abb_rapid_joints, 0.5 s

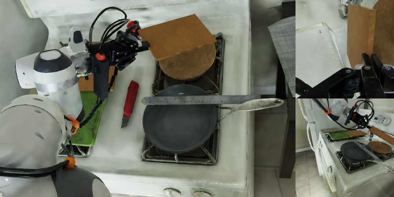R joints 16 23 -2 -99 -72 111 27, 712 -39 177, 36 -84 -42, -16 39 -91, 7. Camera 109 -230 901, 50 22 -84, -5 -96 -28
MoveAbsJ [15.9,22.9,-2.1,-99.5,-72.4,110.7,27.2], vmax, fine, tool0;
g_MoveTo 6.7;

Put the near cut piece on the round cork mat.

MoveAbsJ [13.6,27.0,-1.8,-93.1,-66.0,111.5,22.7], vmax, fine, tool0;
g_MoveTo 0.2;
